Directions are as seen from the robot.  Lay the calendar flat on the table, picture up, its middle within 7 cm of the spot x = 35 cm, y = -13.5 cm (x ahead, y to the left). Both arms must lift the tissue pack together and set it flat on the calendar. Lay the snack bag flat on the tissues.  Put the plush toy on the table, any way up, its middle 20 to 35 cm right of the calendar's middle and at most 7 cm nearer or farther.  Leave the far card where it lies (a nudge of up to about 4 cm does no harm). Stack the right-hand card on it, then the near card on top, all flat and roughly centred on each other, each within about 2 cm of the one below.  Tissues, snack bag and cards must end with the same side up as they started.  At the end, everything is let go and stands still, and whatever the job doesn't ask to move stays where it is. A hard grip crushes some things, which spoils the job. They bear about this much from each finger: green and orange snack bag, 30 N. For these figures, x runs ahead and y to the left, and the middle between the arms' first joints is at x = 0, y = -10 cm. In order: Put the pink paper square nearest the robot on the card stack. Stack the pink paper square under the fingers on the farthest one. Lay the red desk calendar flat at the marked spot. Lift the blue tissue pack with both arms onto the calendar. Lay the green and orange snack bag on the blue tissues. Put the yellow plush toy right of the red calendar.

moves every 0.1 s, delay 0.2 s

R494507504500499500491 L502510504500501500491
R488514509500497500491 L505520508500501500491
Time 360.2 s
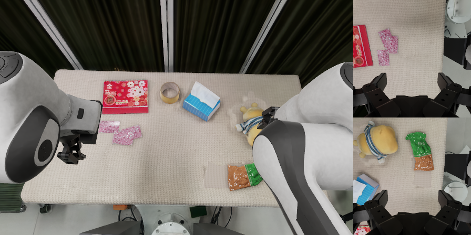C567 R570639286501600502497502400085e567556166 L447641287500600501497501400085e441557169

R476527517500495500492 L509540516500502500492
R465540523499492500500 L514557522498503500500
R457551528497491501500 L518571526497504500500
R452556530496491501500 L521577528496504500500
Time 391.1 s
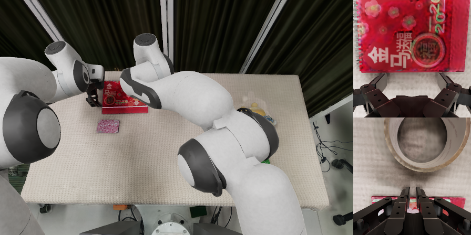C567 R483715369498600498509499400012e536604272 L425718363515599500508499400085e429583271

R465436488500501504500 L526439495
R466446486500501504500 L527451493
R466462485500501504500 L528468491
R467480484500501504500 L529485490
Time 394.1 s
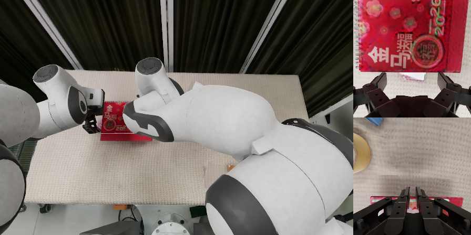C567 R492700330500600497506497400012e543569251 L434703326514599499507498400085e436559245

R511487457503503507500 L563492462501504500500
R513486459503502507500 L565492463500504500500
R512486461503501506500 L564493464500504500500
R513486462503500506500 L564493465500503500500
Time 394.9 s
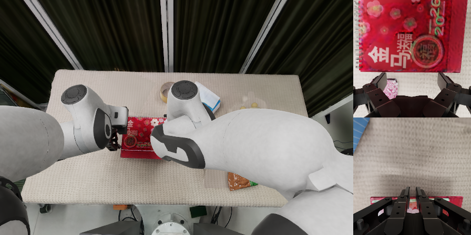C567 R513700312499600496501496400012e552558238 L455703310515599498503497400085e443554236

R514488468504500505500 L563493468502503500500
R515491468504500504500 L563496469502503500500
R516495469504500504500 L563499469502503500500
R509496473504499503500 L555500474502503500500
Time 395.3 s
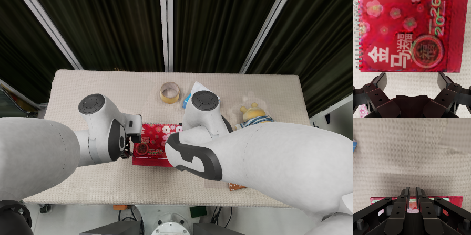C567 R527700304497600496499496400012e557554231 L469703303515599497502497400085e447553233

R503502477504499503500 L550506477502503500500
R499507481504499503500 L544512480502503500500
R494513485504499503500 L539519484502503500500
R492518487503499502500 L537526486
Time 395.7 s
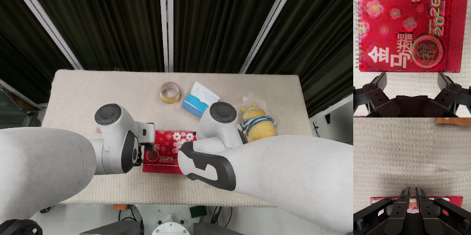C567 R537702297497600497498497400012e560553228 L479704297515599498501497400085e450553232

R488515491502499502500 L533522489
R485517494 L530523491
R482517497502498502500 L528520494
R482517499502498502500 L528518497
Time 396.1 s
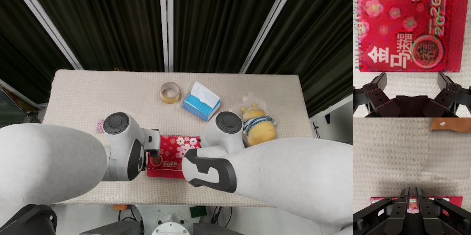C567 R540707294496600498498498400012e560553230 L482710293514599498500498400085e451555237

R482514499502498502500 L529514498
R481512499 L529512499
R480510500 L528511499
R479508501 L527510500
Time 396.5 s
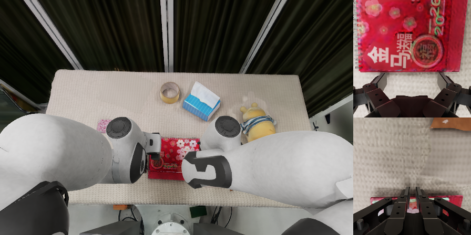C567 R540712293496600498498498400012e559556235 L482715292514599498501498400085e452558243

R478508501 L527510500501503499500
R478508501 L526512500501503499500
R478508501 L526511500501503499500
R478505500 L526508500502503499500
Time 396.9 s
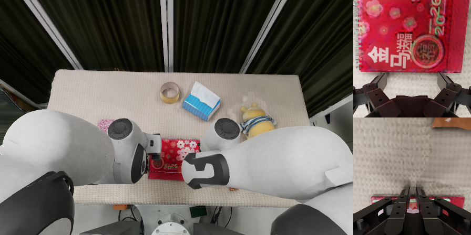C567 R541715293496600499498499400012e558557238 L483718292514599498501497400085e452559245

R478505500 L526507499501503499500
R478505500 L526506499501503499500
R477505500 L526506499501503499500
R477505500 L526506499501503499500
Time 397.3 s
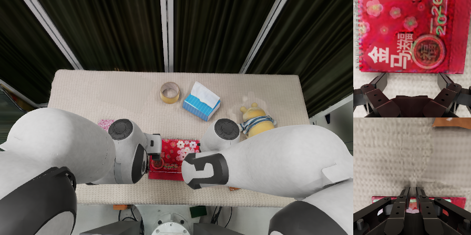C567 R541715293496600499498499400012e558557238 L483718293514599498502498400085e452560246

R477505500 L526506499501503499500
R477505500 L526506499501503499500
R477505500 L526506499501503499500
R477505500 L526506499501503499500
R477505500 L526506499501503499500
R477505500 L526506499501503499500
R477505500 L526506499501503499500
R487504500 L517505499501503499500
R496503500 L508504499501503499500
R506502501 L497502499501503499500
R516501501 L487501500501503499500
R518487503 L484488503
R517473504 L482475506
R511451509 L491457514501500500475
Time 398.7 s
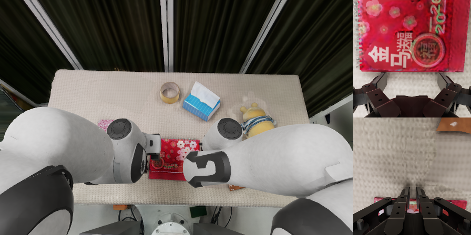C567 R543715295495600500500500400012e559557238 L482718293515599498500498400085e451559246

R507432513 L503441523501499500475
R507432524499494502513 L516443528503492499477
R510440532498488504513 L524453528504484498493
R514460542496483506512 L532469526505478497500
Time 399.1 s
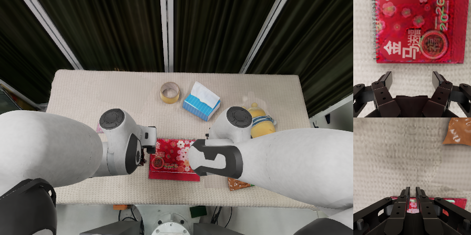C567 R546707299494600499499499400012e562554233 L480712297516599497500497400067e449557241

R516479550495480508500 L539482525504475496500
R516493558493477509500 L545490528503474495500
R514503563492476510500 L548493533504473494500
R512507568492476510500 L549496537504473494500
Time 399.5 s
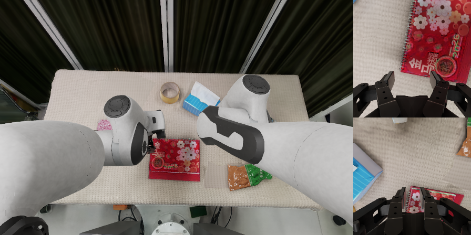C567 R549688315489599497518499402025e565552227 L490699307520598505521501402060e451554234

R510508570492476510500 L548498539504472494500
R509506571492476511500 L546499540504473494500
R508503572492476511500 L546499541504474495500
R506505570493476511500 L546498542505474495500
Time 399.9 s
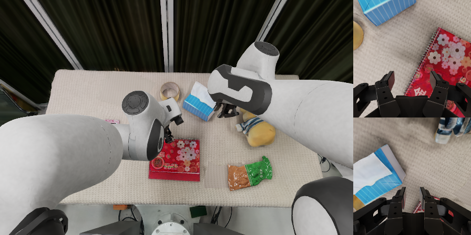C567 R554687334483598488544496410025e567560243 L504695317524596514548501412060e455556237

R504508568493475510500 L546497542505474495500
R497518562493475510500 L543500539505474495500
R493526559493475509500 L540503536506475496500
R491532547494479507500 L530514529505483497500
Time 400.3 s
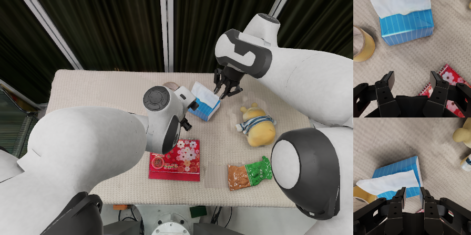C567 R556687354477594477565498424025e570574261 L518693328524594523570499429060e462560242

R490533538495483505500 L523524523504490499500
R495524524497489503500 L513522517503496500500
R500512514498494500500 L505515513503498501500
R504501506499497499500 L502505510503498500500
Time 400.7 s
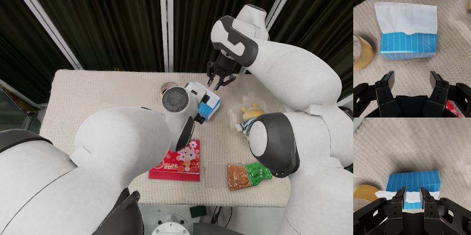C567 R552696367474591467580501440025e571594275 L528697334523593529581498442060e471565245

R505494501499498498500 L502498507503499500500
R505492499499498498500 L502495505503499500500
R505493497499498498500 L502495504503499500500
R503496497 L501497503
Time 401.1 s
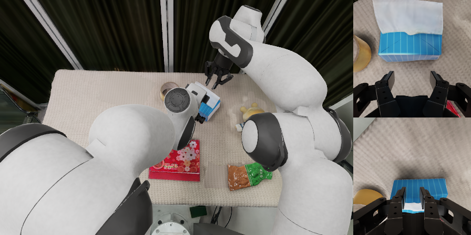C567 R551698370474590466581502442025e571602278 L528700336522593530582499443060e474568248

R502499497 L501498501
R502500497
R502500498
R501500498
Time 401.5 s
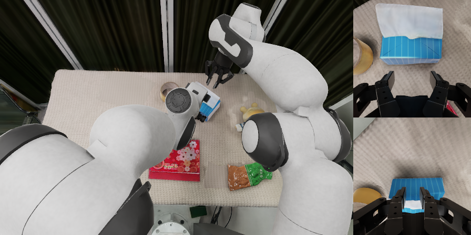C567 R552697370476591465583500444025e571602278 L529699337522592532582500443060e474568248

L498501499
R499500498 L499501499
R499501498 L499501499
R499500498 L499501499
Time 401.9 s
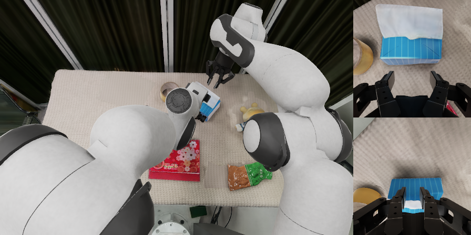C567 R553697370476590465583500444025e572602278 L529699337522592532582500443060e474568248

hold
hold
hold
hold
hold
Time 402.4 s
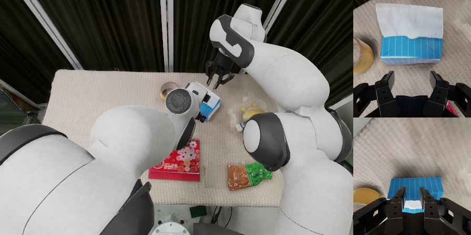C567 R552697369476590465582500443025e572602278 L528699337522592532582500443060e474568248

hold
hold
hold
R500502501
R500509504 L501507501
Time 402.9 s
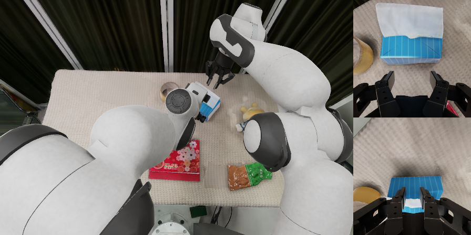C567 R552697369476590465582500443025e572602278 L528699337522592532582500443060e474568248

R499516505500498500500 L503514504500498500500
R497526506500497500500 L506525506
R496536507500496500500 L508534509500496500500
R492537503501496500500 L513534515
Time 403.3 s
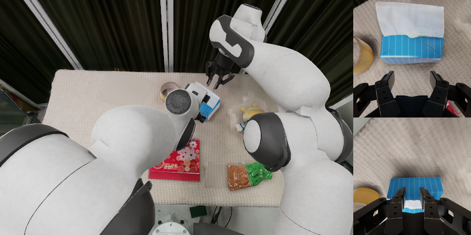C567 R553698369476590464582499443025e572602278 L528701337522592532583500444060e475569249

R489535499501497501500 L516531520
R487525494501497501500 L518519524
R487515489501497501500 L518508526
R487508486501497501500 L517500526
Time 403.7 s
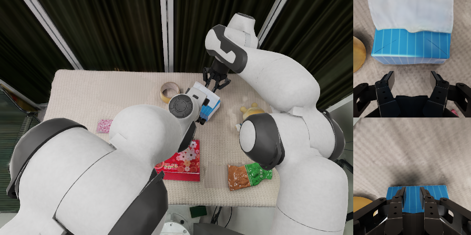C567 R551706368477590464583499444025e571606279 L529709338521592532584500446060e478574252

R488504484 L516496524
R490500484 L514496520
R491500484499498501500 L514496518
R490500483497498502500 L513496517
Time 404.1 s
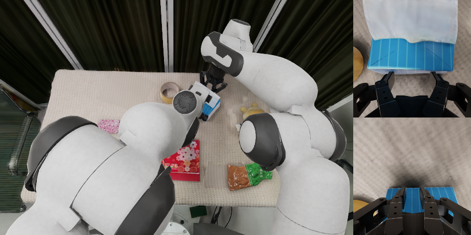C567 R548711367478591466583499444025e570604279 L532711343520592533584501446060e481577255

R490500483496497502500 L513496517
R490496483495497502500 L514492517
R490491483495497503500 L514487518
R490476483495498503500 L513472518
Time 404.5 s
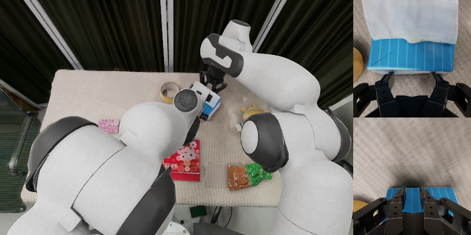C567 R549711367479592469583500444025e570601278 L532711343520593532584501446060e481577255

R490461483495498503500 L513457517
R489447481494498503500 L512441516
R488438479493498503500 L512431514
R487452477493498503500 L510444512
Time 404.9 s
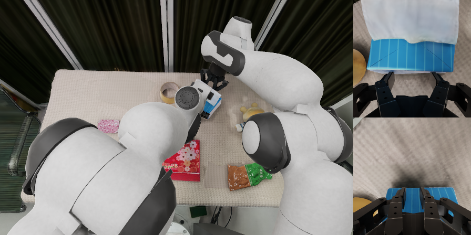C567 R549706368479593470583501444025e570599277 L533707344519593532584501446060e481576253

R486470475492498503500 L509461510
R484488475491499504500 L507479509
R484500475491499504500 L507490509
R484503476491499504500 L507493510
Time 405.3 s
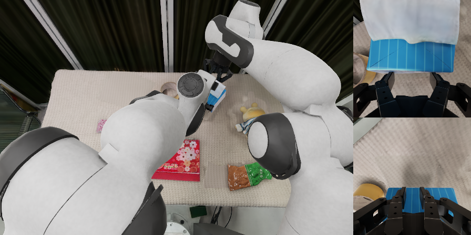C567 R550692369480594472584501445025e570592274 L534693345520593532584500446060e478569247

R484502478492499504500 L507492511
R484500480492499504500 L507491513
R485499481492499504500 L507490514
R485499481492499504500 L507490514502500498500
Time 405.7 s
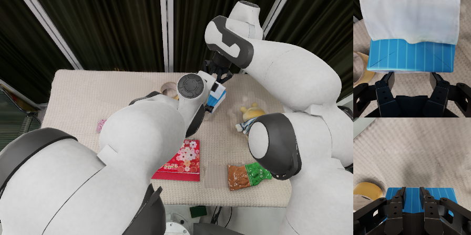C567 R550692368480593470584501446025e570592274 L534694344520593531584500446060e477569247

R485499481492499504500 L507490514502500498500
R485499481492499504500 L507489514502500498500
R485499481492499504500 L507489515503500498500
R482499475493502504500 L504490510502502498500
R480498470493505504500 L500490505502505498500
R476498459493509504500 L493490497503510498500
R471495451493513505500 L488488490503514498500
R467493442494517506500 L482486483503517497500
R464490436494520507500 L480484477502519497500
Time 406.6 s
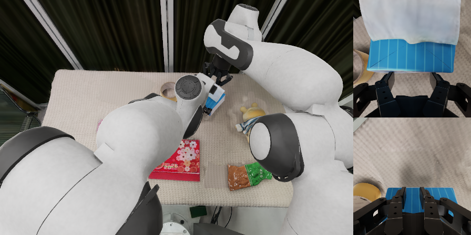C567 R549694365480593470581499442025e570589272 L532695342520593529581501441060e475568247

R468489444495517506500 L487483483502515496500
R467489442495517506500 L488483481503515496500
R466490441495518506500 L489484480503516496500
R468492449495516507500 L494485485503513496500
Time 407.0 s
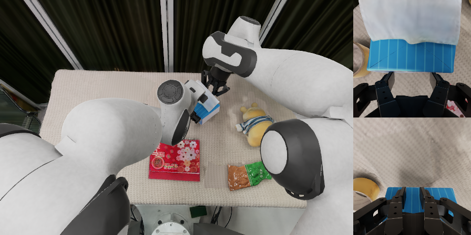C567 R545694354475593474571499429025e570578265 L524695334525594524570500428060e466564247

R465492447495517507500 L492486483503514496500
R464491446496518507500 L491485482503516496500
R466491453496516507500 L495485487503513496500
R464491451496517506500 L495485484503514496500
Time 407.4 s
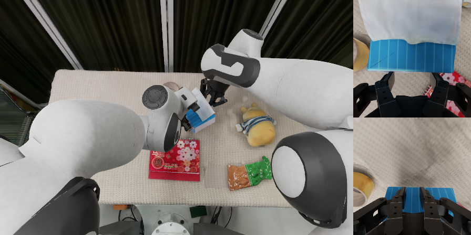C567 R542694343471593478559499419025e569569257 L518695326529594520558500418060e459561245

R463491448496518506500 L495485481502516497500
R465491454496516506500 L498485485502514497500
R463491452497517506500 L497485482501515497500
R461490450497518506500 L497485479501516496500
